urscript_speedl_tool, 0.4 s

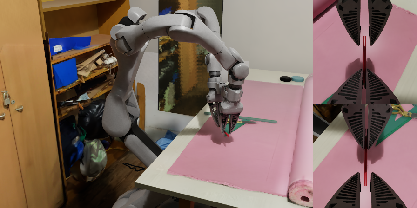R 336 728 1623, -5 98 20, 98 0 22, 30. L 317 736 1716, 8 92 -38, -98 0 -21, 7. Base. Camera 820, 0 34 94, 100 0 0

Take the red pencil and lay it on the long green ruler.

speedl(in_tool([-0.085, -0.041, -0.053, -0.07, 0.00, -0.26]), a=5) # right
rq_move(190) # right
speedl(in_tool([-0.027, -0.032, -0.015, 0.06, 0.00, -0.12]), a=5) # left
rq_move(255) # left
set_base([0.000, 0.000, 0.000])
